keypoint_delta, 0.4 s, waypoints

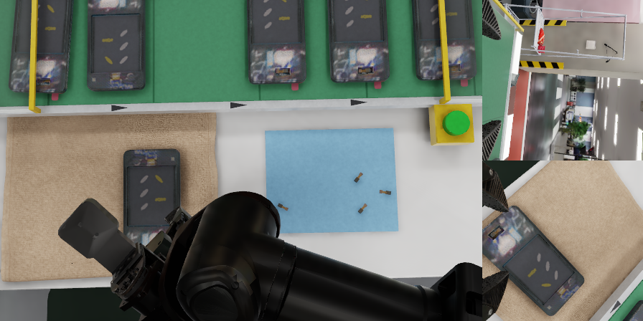R -151 782 -26, -26 94 23, 67 0 74, 75. L -566 675 144, -11 4 99, 99 -8 11, 95. Camera 840, -2 99 12, 100 3 0

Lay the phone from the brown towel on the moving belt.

R489503496486498531553500502 L500500500504500500496500500
